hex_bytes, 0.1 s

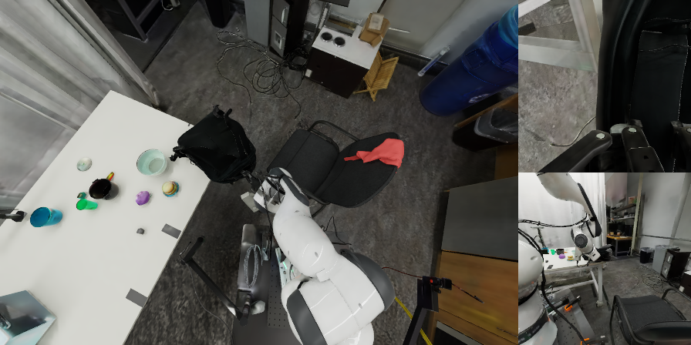R -81 919 250, -60 52 61, -37 -86 36, 20. Camera 1089, 0 96 27, 100 0 0

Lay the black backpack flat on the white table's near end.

8287C28757A57ED7FEFEA
